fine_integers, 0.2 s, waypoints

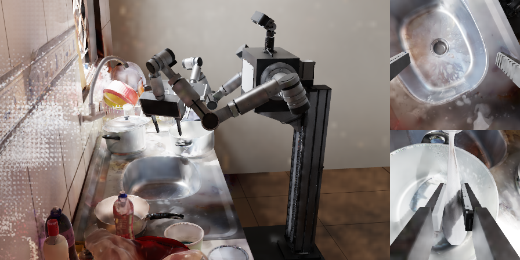R 357 -158 173, 28 61 -74, 91 -41 1, 15. L 456 244 242, -18 -35 -92, -89 45 0, 90. Camera 519 1838 828, -10 -93 -34, -99 10 0
35696,-15849,17333,-21992,-14196,-8543,1529,45575,24404,24244,14561,-23616,2971,9034

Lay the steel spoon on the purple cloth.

34598,-22234,17358,-21749,-14476,-8463,0,46370,28647,25021,14661,-23359,3165,9197
